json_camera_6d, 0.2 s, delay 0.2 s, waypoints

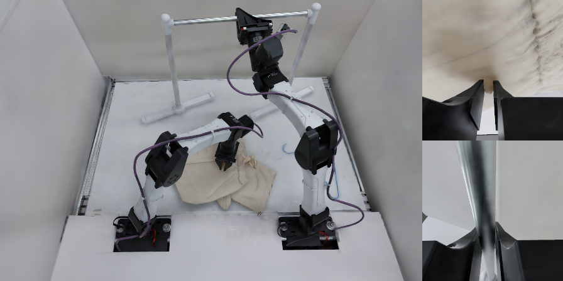R 94 -410 776, -13 -98 14, -3 15 99, 14. L 49 104 962, -1 51 86, 95 27 -15, 10. Camera 956, -1 -49 -87
{"right": {"position": [0.094, -0.410, 0.776], "rotation": [0.991, -0.129, 0.047, -0.028, 0.148, 0.989], "gripper": 0.014}, "left": {"position": [0.049, 0.104, 0.962], "rotation": [0.307, -0.819, 0.485, 0.952, 0.268, -0.149], "gripper": 0.010}}

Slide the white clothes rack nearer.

{"right": {"position": [0.094, -0.410, 0.775], "rotation": [0.991, -0.129, 0.047, -0.028, 0.148, 0.989], "gripper": 0.000}, "left": {"position": [0.046, 0.084, 0.923], "rotation": [0.297, -0.828, 0.476, 0.955, 0.258, -0.146], "gripper": 0.000}}
